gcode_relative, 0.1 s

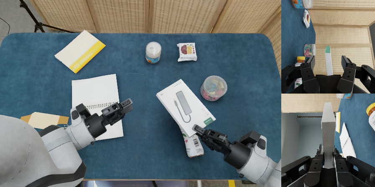R 369 -189 188, 52 85 -11, -8 -8 -99, 14. L 444 49 171, 60 -80 0, 0 0 100, 56. Camera 234 -14 824, 37 3 -93, 7 -100 -1

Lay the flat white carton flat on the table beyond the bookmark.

T1 G91 G1 X3.1 Y6.9 Z-0.5 A0.2 B-0.1 C0.3 S0.0
